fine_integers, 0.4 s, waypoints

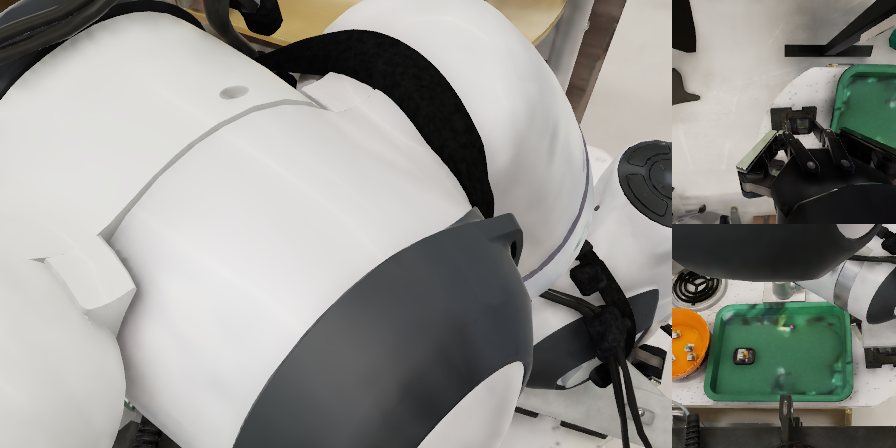R 540 -270 45, -1 1 -100, -7 100 1, 43. Camera 153 -209 954, 44 18 -88, 38 -93 0
53965,-27001,4482,1075,-31329,-120,4261

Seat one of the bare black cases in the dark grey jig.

54530,-27296,3048,1225,-31386,7,3294
